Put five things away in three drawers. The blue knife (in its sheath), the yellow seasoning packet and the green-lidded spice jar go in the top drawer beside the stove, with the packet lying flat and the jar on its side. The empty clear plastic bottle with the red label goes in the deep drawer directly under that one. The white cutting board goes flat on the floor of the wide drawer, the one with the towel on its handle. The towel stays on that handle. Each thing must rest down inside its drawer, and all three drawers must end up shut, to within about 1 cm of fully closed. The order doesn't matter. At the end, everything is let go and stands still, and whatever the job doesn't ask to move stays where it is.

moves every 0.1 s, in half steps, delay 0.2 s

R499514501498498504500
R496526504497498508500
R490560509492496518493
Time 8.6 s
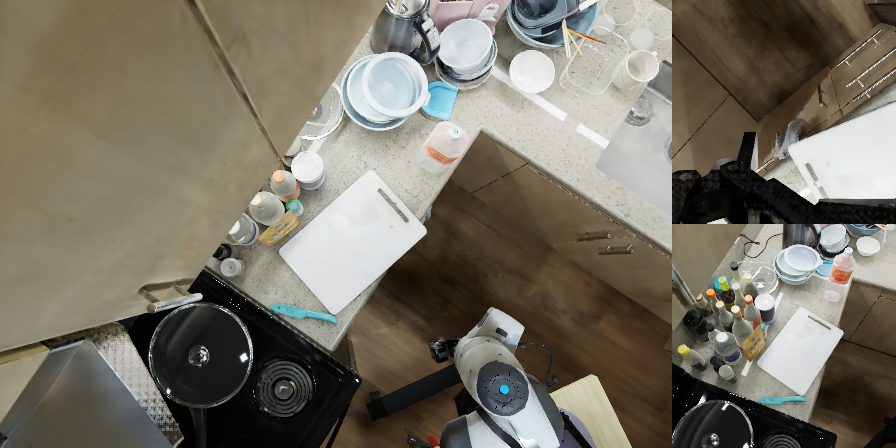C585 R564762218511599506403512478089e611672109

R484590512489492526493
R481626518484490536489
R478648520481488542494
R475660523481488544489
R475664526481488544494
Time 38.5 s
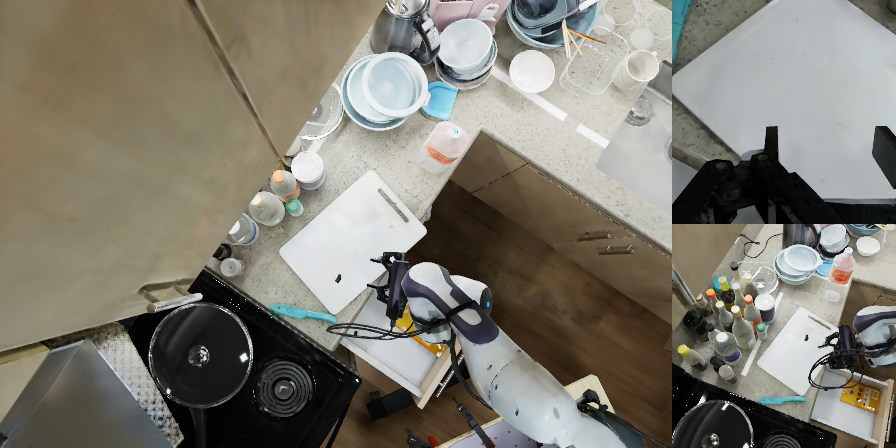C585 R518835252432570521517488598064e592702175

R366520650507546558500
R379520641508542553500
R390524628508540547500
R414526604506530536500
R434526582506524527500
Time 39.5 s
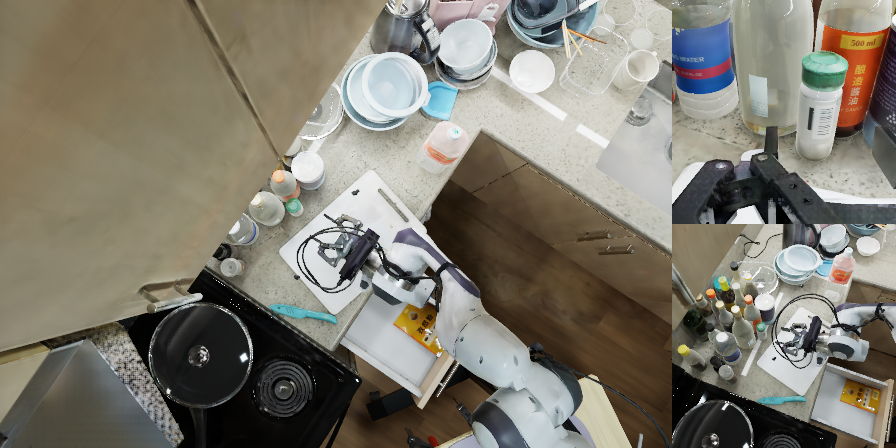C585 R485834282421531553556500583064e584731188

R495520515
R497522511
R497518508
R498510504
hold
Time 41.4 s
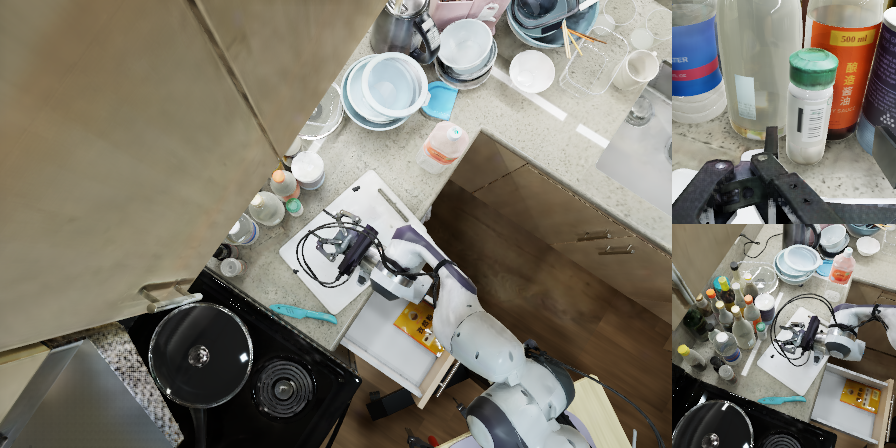C585 R484837286422529555557500582064e583736189

hold
hold
hold
hold
hold
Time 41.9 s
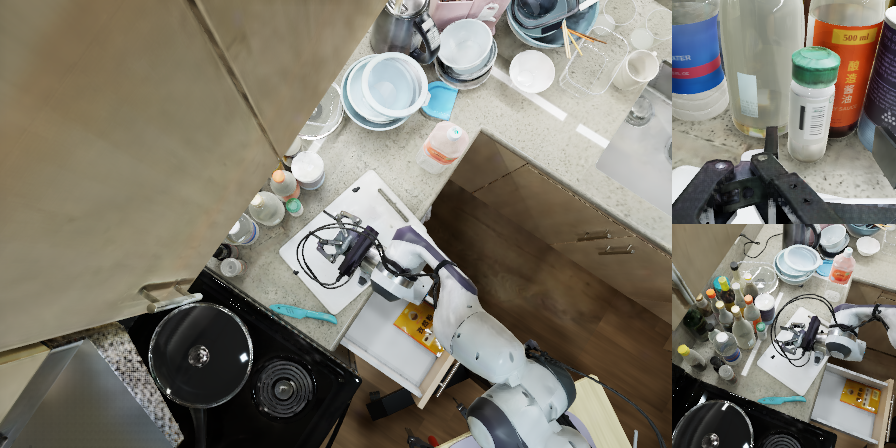C585 R484837285422530554557500582064e583735189

hold
R494502505
R487506509
R471512521
R455518533
R437526547
R428540555
R431546555
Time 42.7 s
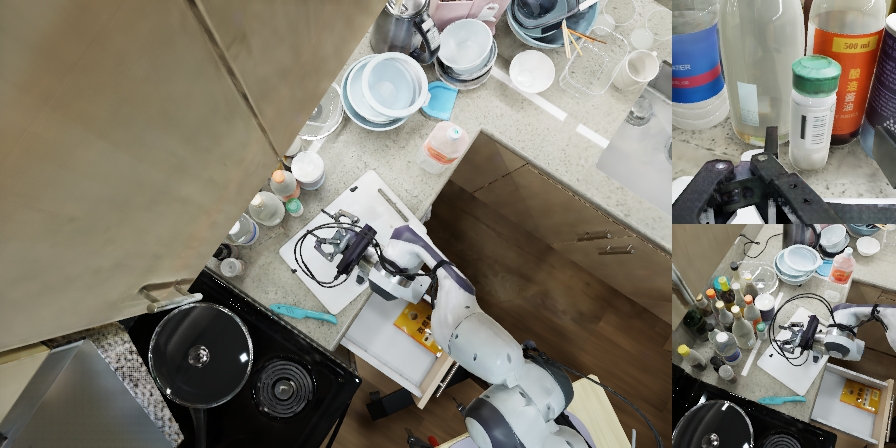C585 R482836286421529554557501582064e581737189

R437550555
R453548552
R465544548
R480538543503504497500
R490532536503504497500
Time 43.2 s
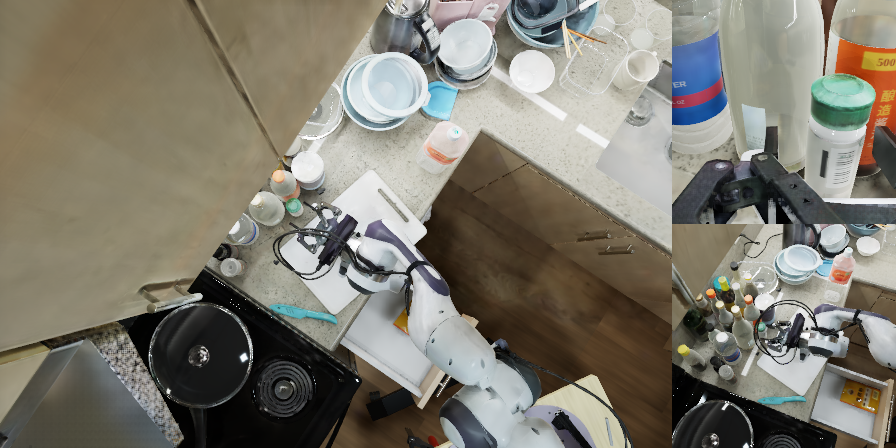C585 R470839291420529552555502583064e573750186

R497528530503506497500
R503524524503504494500
R506522519503504494500
R506522516503504494500
R507522513502504496460
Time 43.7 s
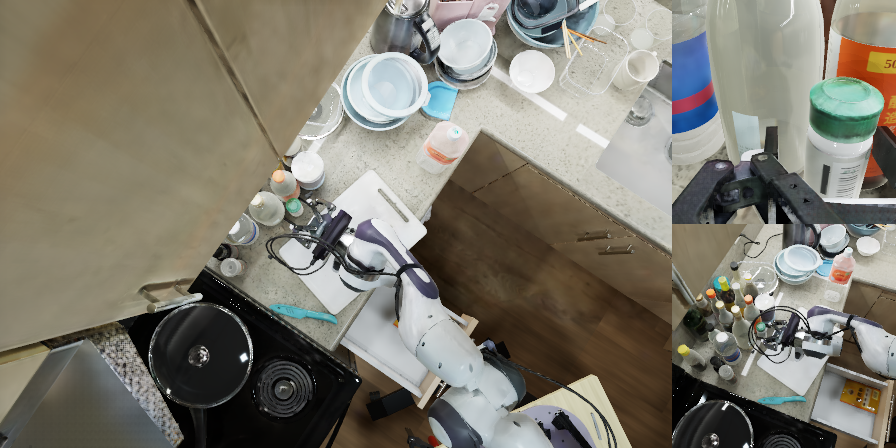C585 R467840295420528553556502583064e569759184

R508522512502502496460
R505516512503502497460
R504502516504502499460
R502488517503502500461
R501486513503502500463
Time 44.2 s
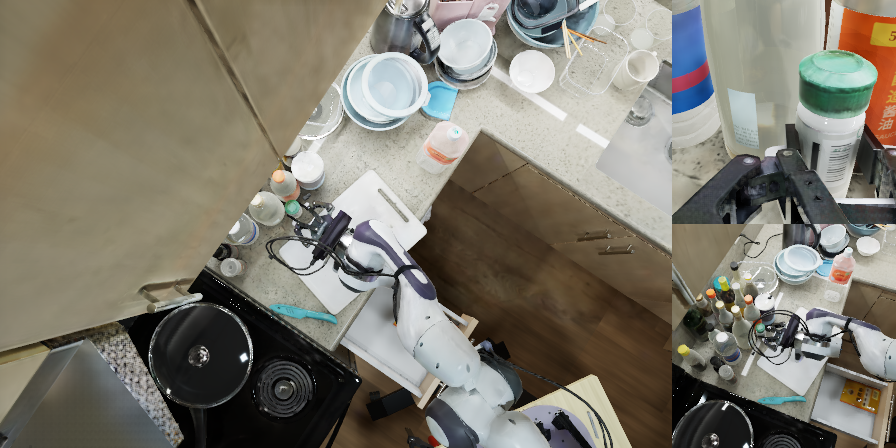C585 R468845295421530553556501583038e568763183

R498486507501502501464
R497488503501500501464
R497492500
R499496499
hold
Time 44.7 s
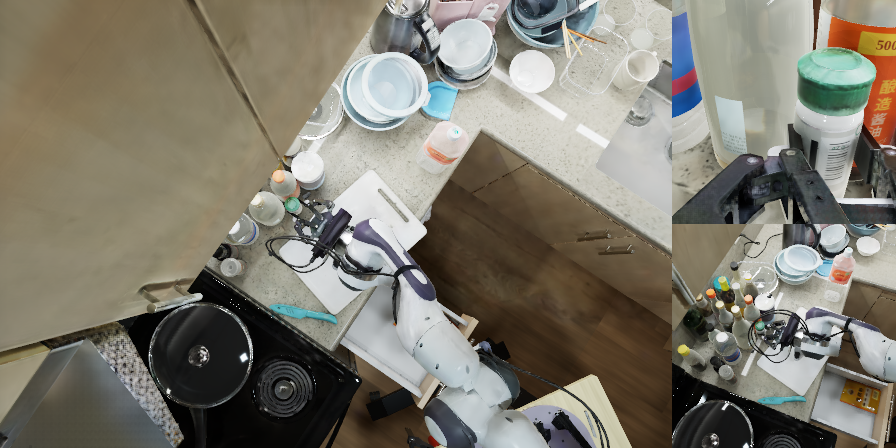C585 R468843297422530555557500582037e568765183

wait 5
R507492496
R513484491
R534470477
R553454463
R583444440496496498490
R610440418493494493490
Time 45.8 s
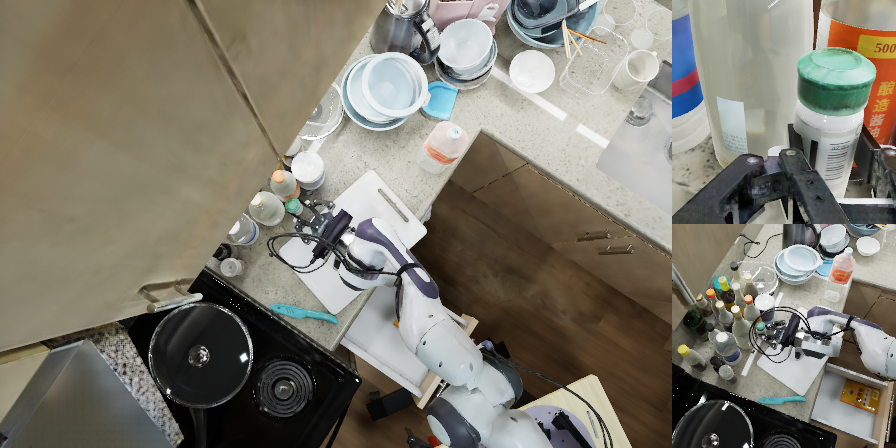C585 R469842296422530555557499582037e570760184

R636458388484486482490
R652496344473480471490
R657546299459468456490
R661584268448462447490
R663590261443460444490
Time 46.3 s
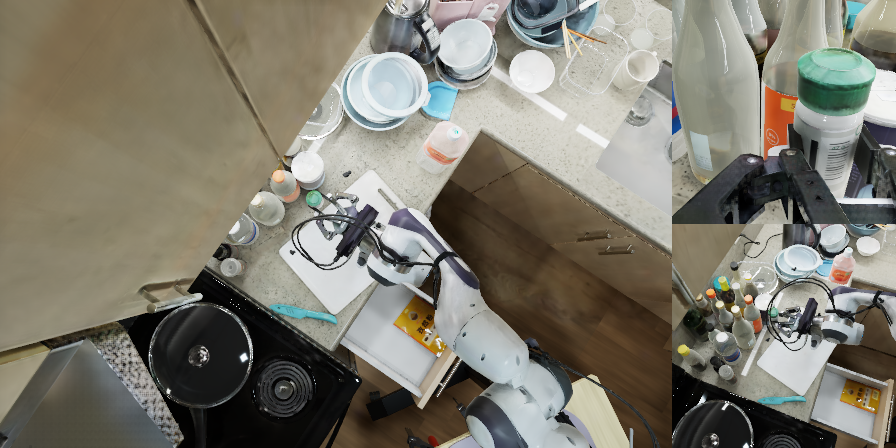C585 R486824297422532555556495583037e584735189

R665562283446464444490
R666524320451468447490
R668496349457472447490
R662492357460478447490
R652498355458482449490
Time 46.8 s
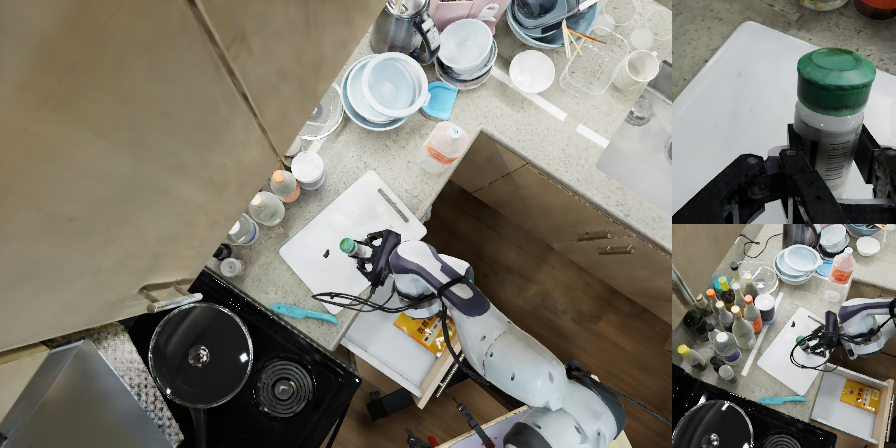C585 R509838266428566523534504594037e593714184

R627516348461494449490
R607532345467504449490
R582552341474514448490
R566566341480522448490
R559574348485526446490
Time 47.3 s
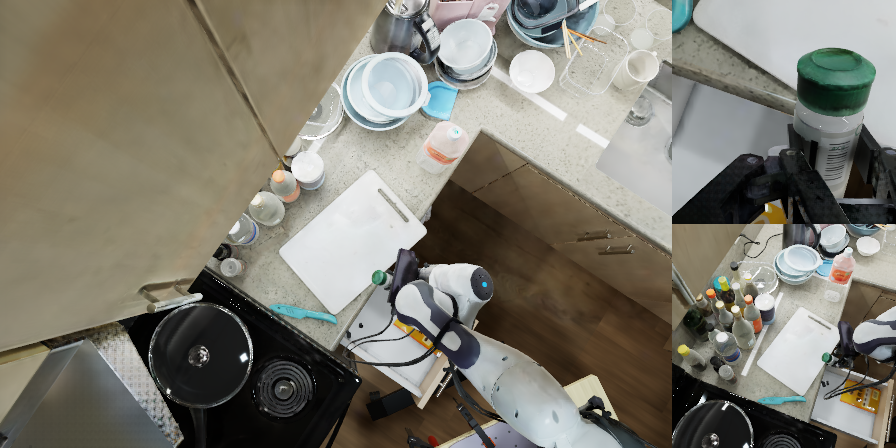C585 R535844240455589497526516595037e590699171

R556576354488528446490
R557576361491530446490
R555580368492530447490
R553584383494528446490
R551590396494524446490
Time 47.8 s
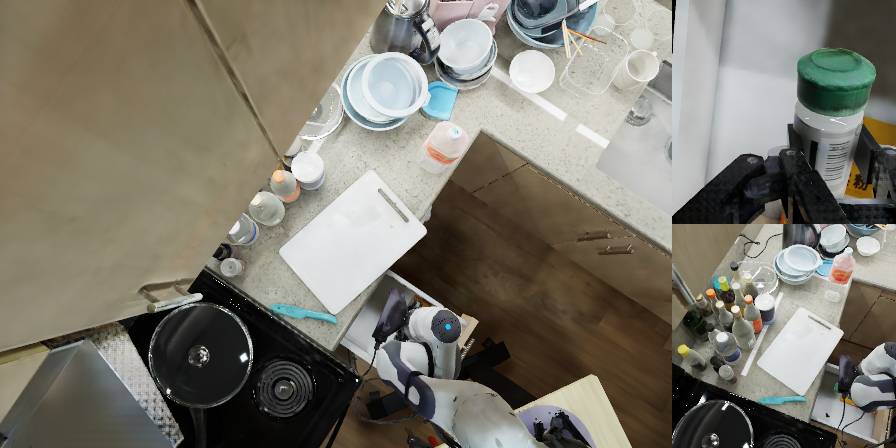C585 R542857212483598490541517590037e577698163

R544588421496518449490
R537586439496512455490
R528578466497510464490
R519570491500508473490
R512562510501506483490
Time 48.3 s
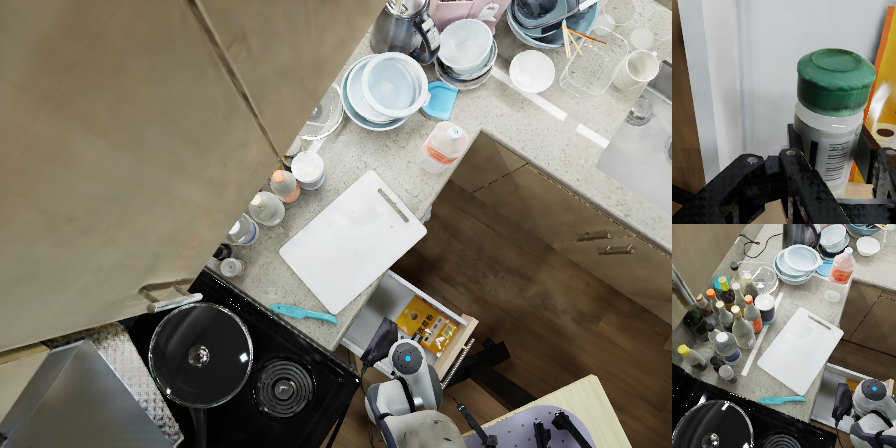C585 R550875186515598484554505584037e556707152

R510554520499506490490
R508546523500506494490
R506540521499506496490e477546505
R502532520500506497490e481538503
R499526517
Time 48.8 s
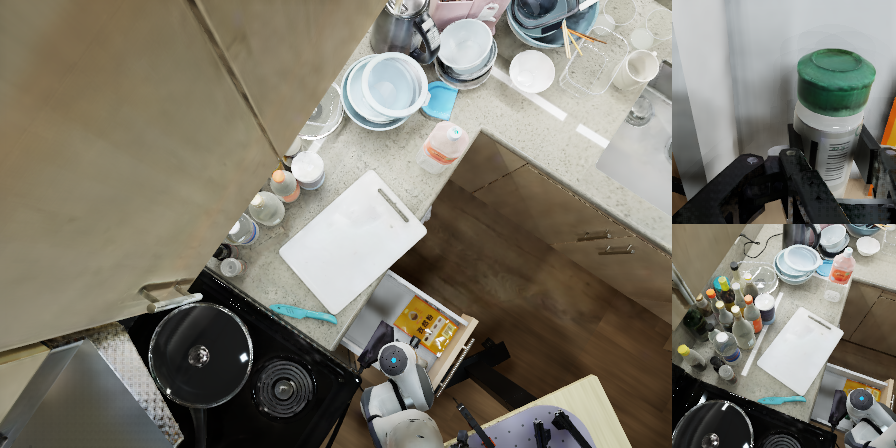C585 R553885184524596484555500584037e548717151

R498516515
R497508514
R495504513
R495504513
R495502513500502500520
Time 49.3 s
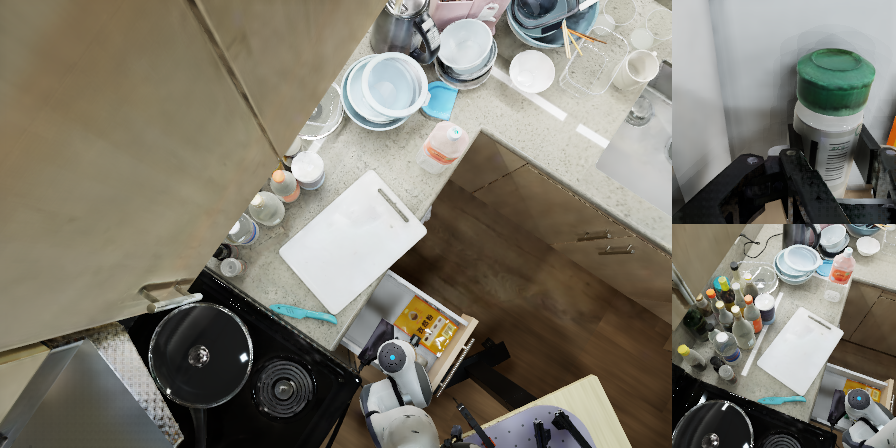C585 R553888184525595484556500583037e547721152

R498502510500500500520
R501500507500500500520
R504498502500500500512
R504496499
R503494497
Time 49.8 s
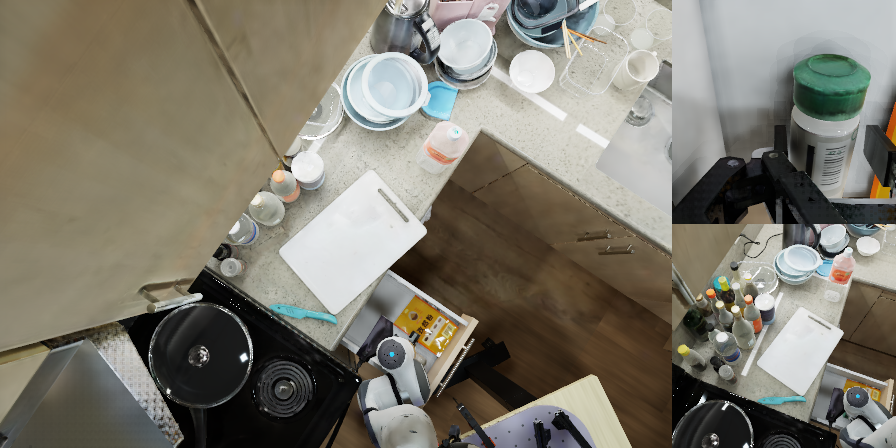C585 R552889186524596484557500582055e546722151

R503494497
R503494497
R503494497
R503494497
R502494496
R502494496
R502494496
R502494496
R503494497
R501494499
R501494499
R499496499
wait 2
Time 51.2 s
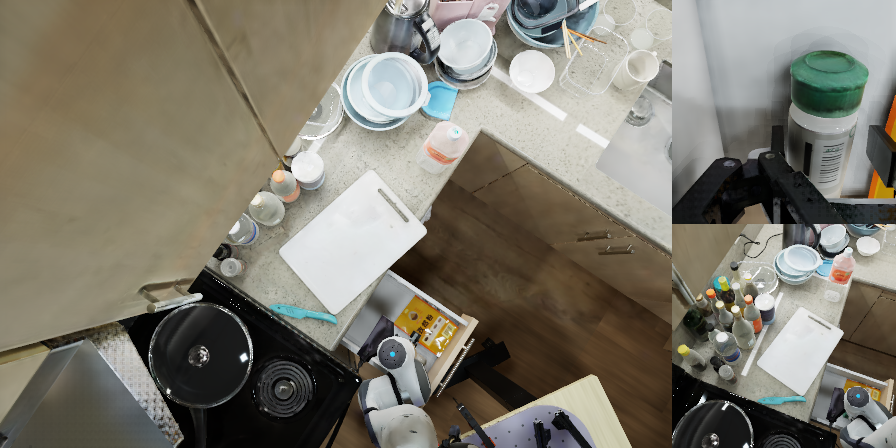C585 R553889186524596483557500582057e546722151

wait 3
R500488500
R500474500
R500440503500498500500
R500410503499494501500
R495384510498478504500
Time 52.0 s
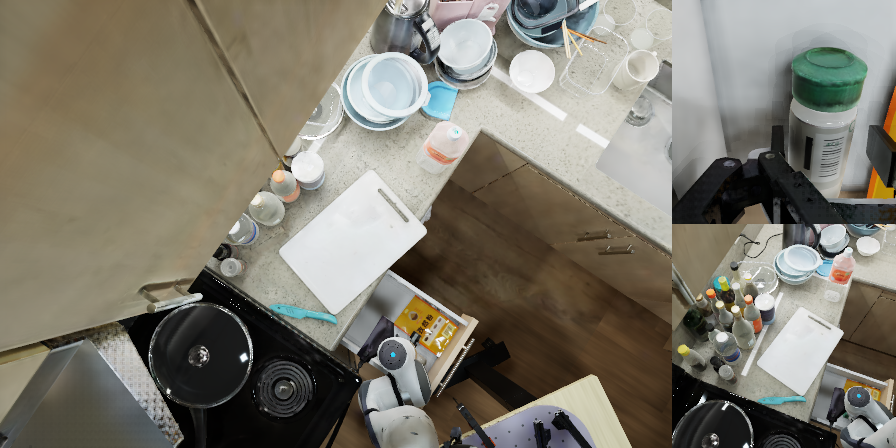C585 R553887186524596483557500582057e547719150

R491370511497464508500
R484380518495440515492
R479394522494420520492
R476410527493404522489
R473422536493394525495
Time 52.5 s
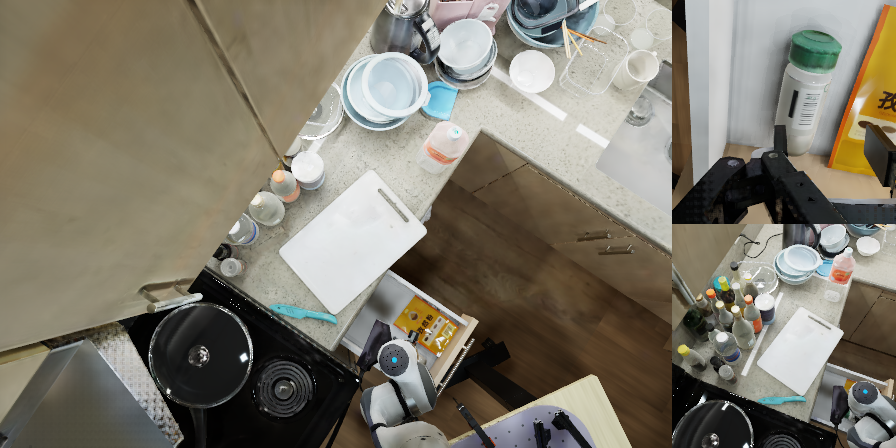C585 R550871189523596486543502590054e552707145

R470430544496388528492
R464436547497386530500
R453442546497384527494
R444446543500384524500
R430452542503382521500
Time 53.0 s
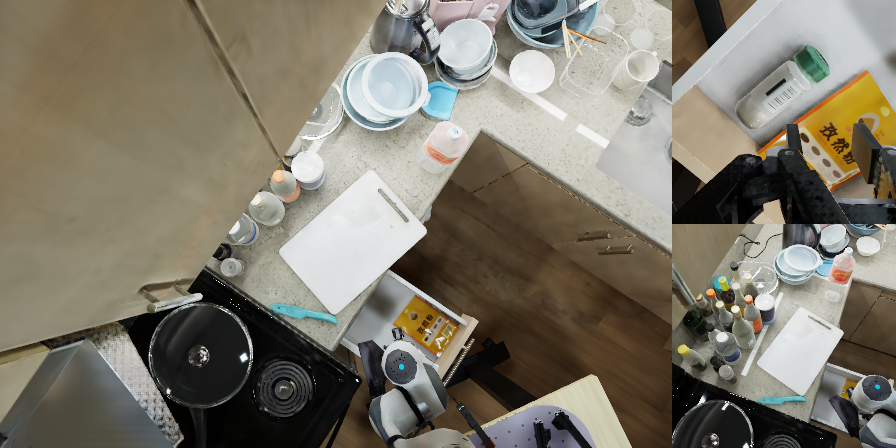C585 R544855195514599493470511595038e565694145

R423458541505382517500
R416464542506382516500
R410466544508382514500
R409470549508382514500
R409470551508382514500
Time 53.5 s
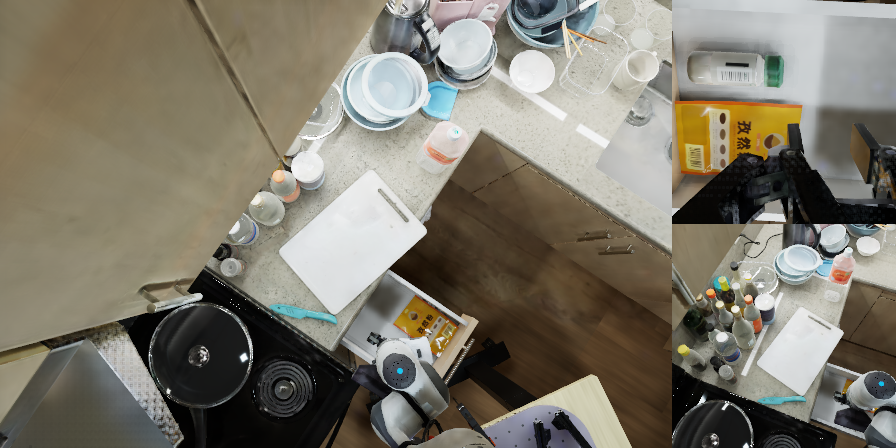C585 R533846200505600499412505547037e574689147

R404474553508382514500
R402478552508382514500
R392486553509382510500
R383498556510382507500
R370512557510382505500
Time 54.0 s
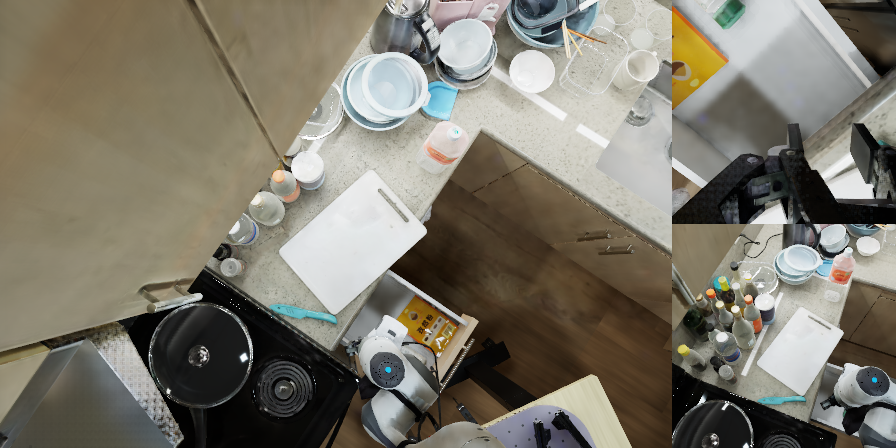C585 R517838206495600503404496472037e577689151

R362522559510382505500
R364528559508394503500
R373530557507404505500
R397530551506426503500
R419528545504446504500
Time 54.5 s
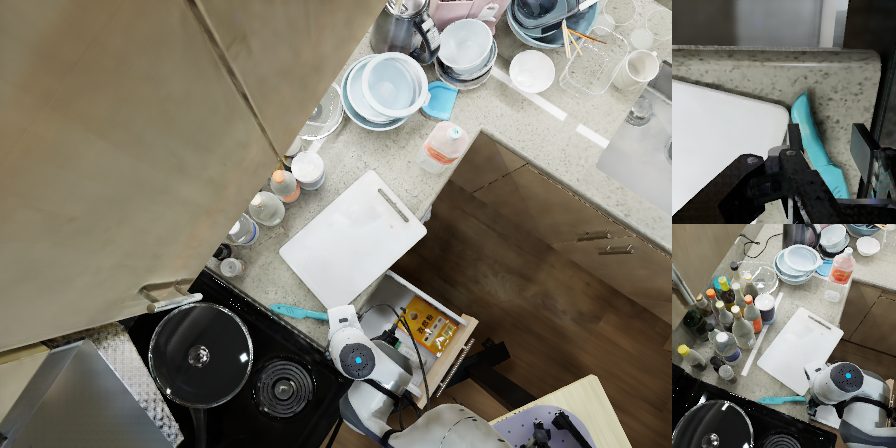C585 R499835212490599504444498417037e576694158

R446526536503468503500
R465522527500484503500
R478520520500494503500
R482516516
R484516515
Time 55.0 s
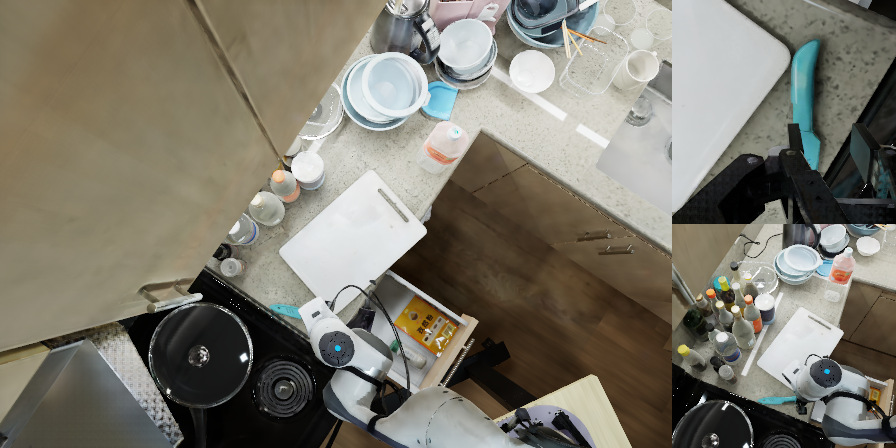C585 R487837217488599503477501403037e573702164

R484514515
R487514512
R491512511
R494508505
R496502501
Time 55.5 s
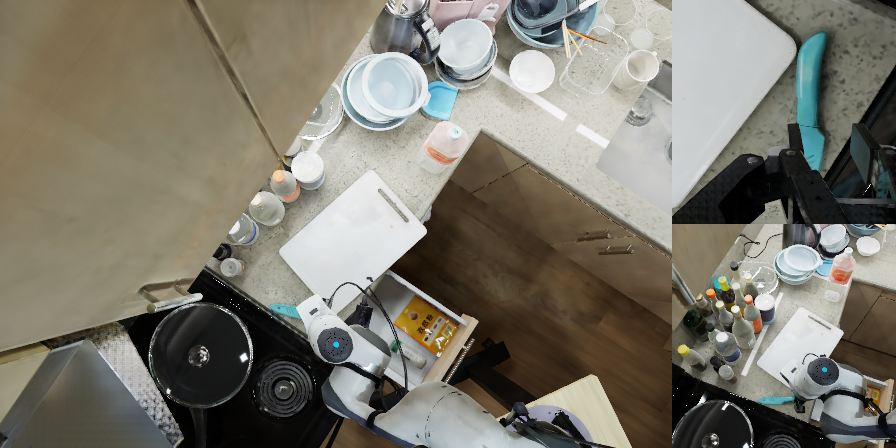C585 R485839218487599503478500402037e572704166

hold
R500496497
R503496497
R504496496
R506498497
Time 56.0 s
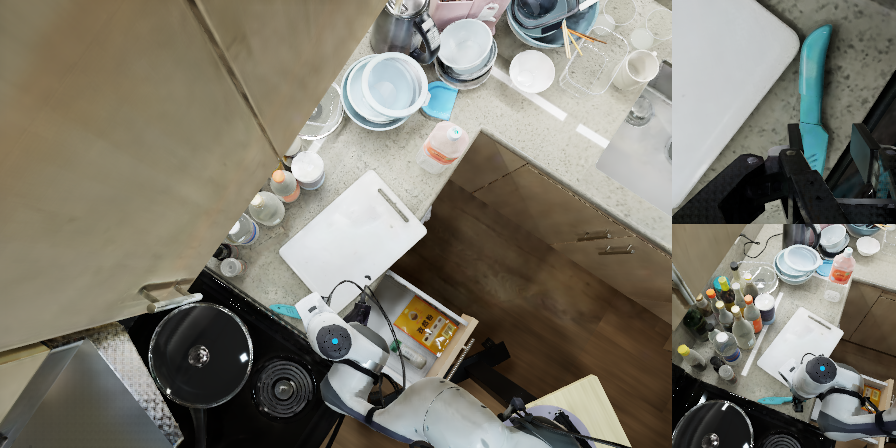C585 R484840219486599503477500403037e572705167

R506498497
R506498497
R506498497
R506498497
R506498497
R504498496
R504498496
R504496499
R504496499
R503496500
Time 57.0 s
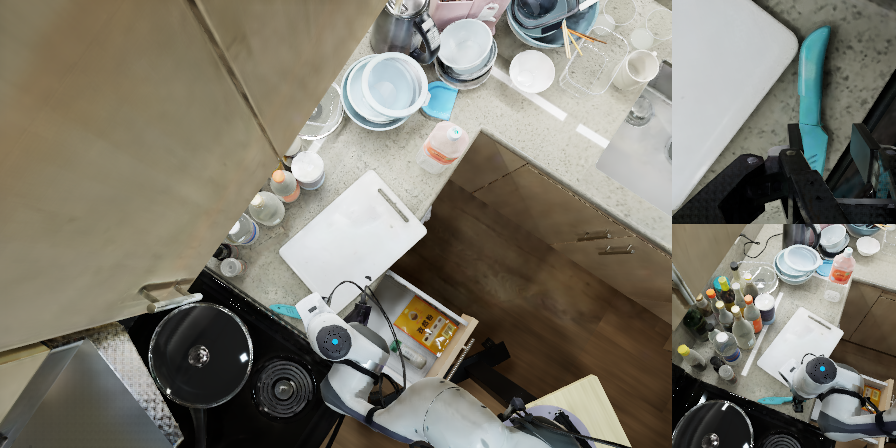C585 R484840219486599503477500403037e572705167

hold
hold
hold
hold
hold
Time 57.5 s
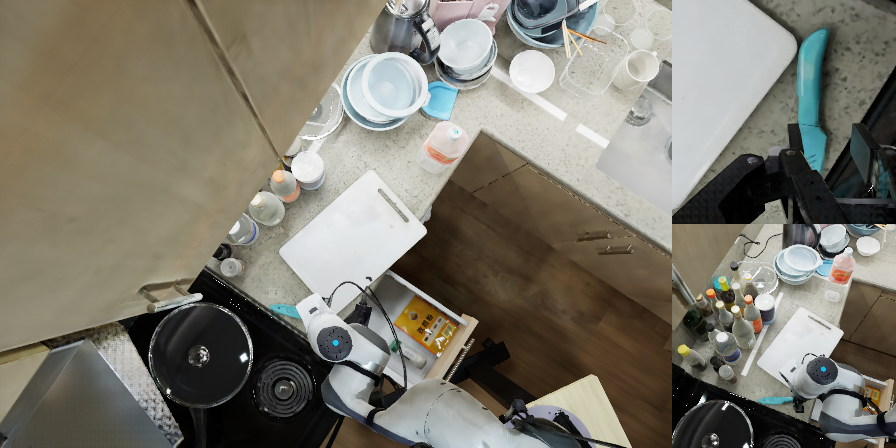C585 R485839218487599503477500403037e572705167

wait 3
R497506500
R496512501
R494526503
R491540502
R487558504
R481572506
R474576510
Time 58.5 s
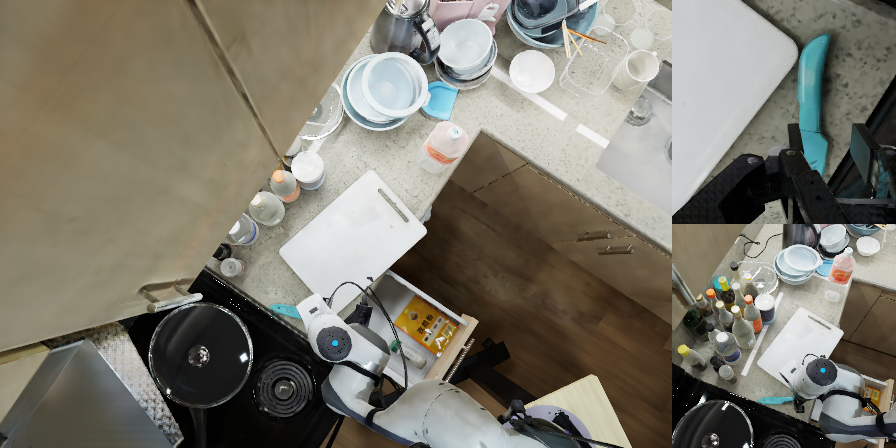C585 R486841218488599503477500403037e571705167

R468576516
R467568517
R467560520501500507500
R468548518501500507500
R471542519503500506500
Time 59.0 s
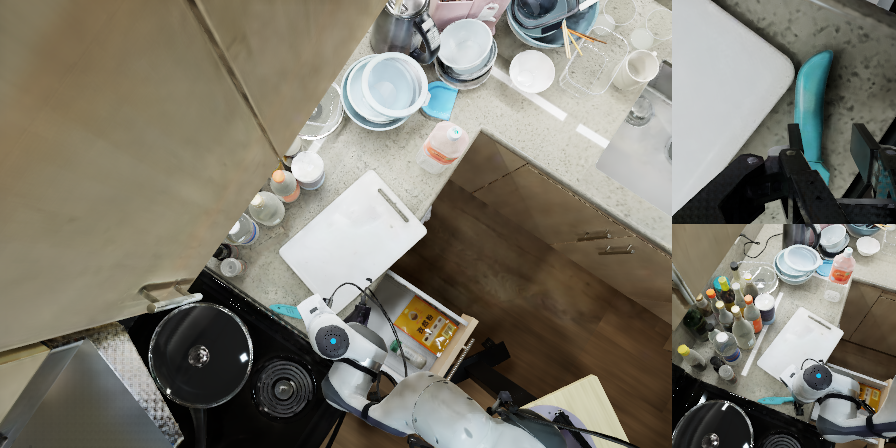C585 R486850217489599502477500403037e568711169

R474534519
R474530516
R475524515
R477520513
R480518513
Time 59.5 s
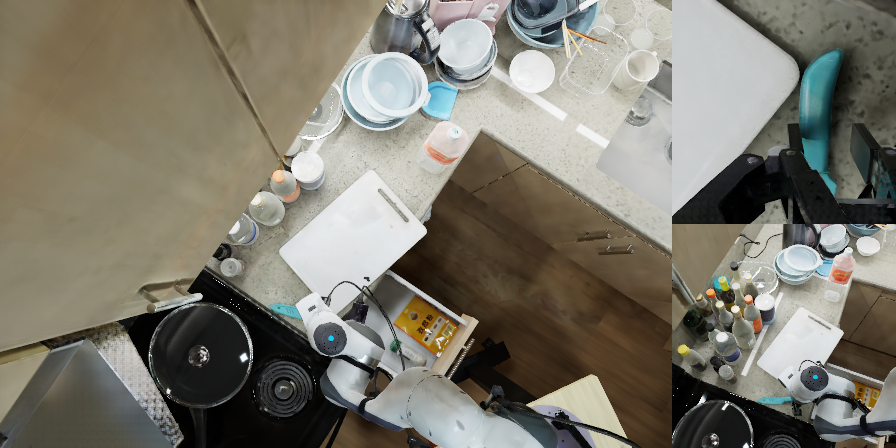C585 R485855218489599502477500403037e566715170

R480516513
R483516511501500504463
R488514508500500503463
R493508504499500501467
R496502501499500501477
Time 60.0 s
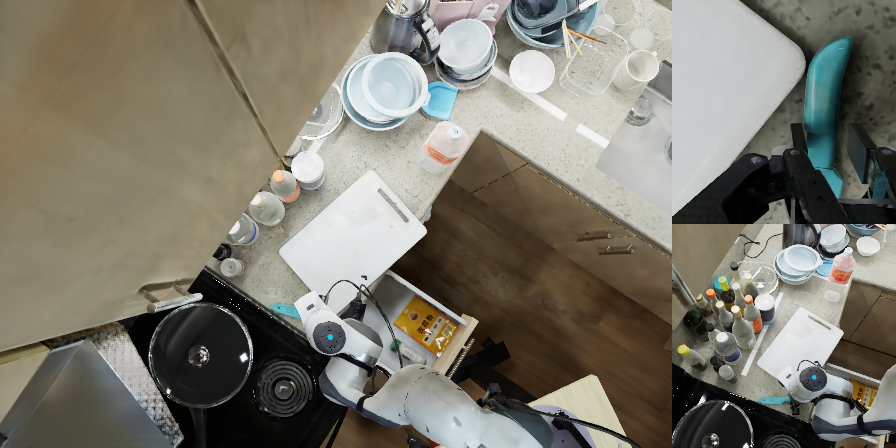C585 R483857219487599503477500403028e566717171

R500502497499500501479
R502502496499500501479
R503502494497500500479
R503502494
R503502494
R503502494
R503502494
R503502494
R503502494
